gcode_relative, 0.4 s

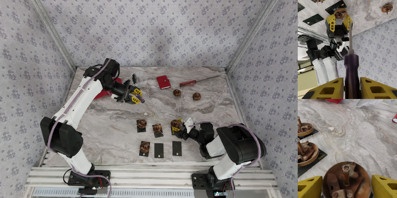R 282 -143 45, 61 73 -32, 77 -64 2, 54. L 314 64 262, -6 -82 -57, 93 -26 27, 17. Camera -82 12 868, 54 1 -84, 3 -100 1

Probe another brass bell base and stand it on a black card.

T1 G91 G1 X-0.3 Y-0.2 Z0.2 A-0.1 B-0.2 C0.0 S38.5
T2 G91 G1 X-0.2 Y-0.7 Z-0.2 A0.0 B0.0 C0.0 S0.0
